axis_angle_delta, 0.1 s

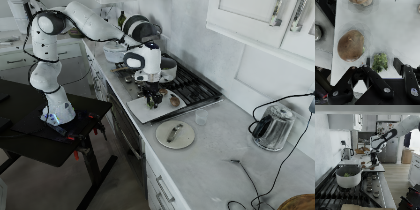R 598 85 68, -2 0 -100, 89 -46 -1, 54. Camera 905 -755 744, -25 76 -61, 95 31 0

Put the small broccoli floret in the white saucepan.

position: -0.2 -0.1 -0.4; rotation: 0.36 -0.73 0.58 1.3; gripper: 5.4
